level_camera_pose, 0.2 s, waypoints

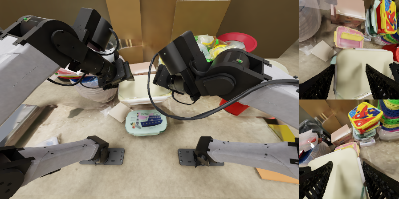R 61 268 314, -19 60 77, 91 40 -8, 72. L -104 274 312, 31 83 46, 91 -40 10, 72. Camera 553, -1 78 62, 100 1 0
R515567329481560577591540492072 L474569328531583546591460510072

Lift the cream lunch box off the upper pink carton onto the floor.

R510570325472553580584554493072 L476570329534576555590457503072
